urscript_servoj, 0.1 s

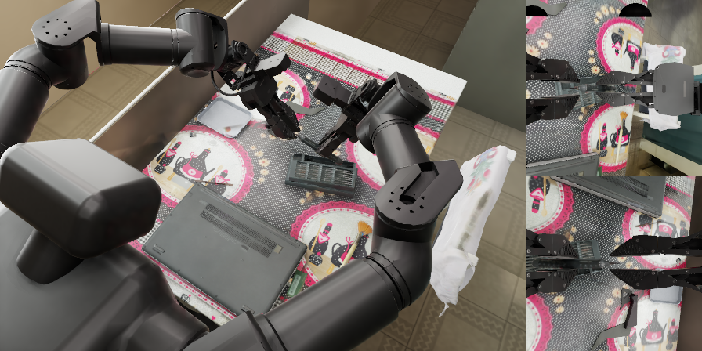R joints -94 -30 107 -61 -40 14 69, 584 -104 130, -7 38 -92, 99 17 0, 17. L joints -98 28 -109 -73 69 25 -40, 569 -19 159, 11 -63 -77, -99 -17 0, 20. Camera 9 -286 933, 45 28 -85, 54 -84 0
servoj([-1.6426, -0.5200, 1.8678, -1.0687, -0.6972, 0.2454, 1.2025]) # right
rq_move(215) # right
servoj([-1.7177, 0.4902, -1.9039, -1.2723, 1.2002, 0.4394, -0.6971]) # left
rq_move(207) # left

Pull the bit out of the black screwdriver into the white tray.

rq_move(255) # right
servoj([-1.7177, 0.4902, -1.9036, -1.2723, 1.2004, 0.4402, -0.6962]) # left
rq_move(255) # left
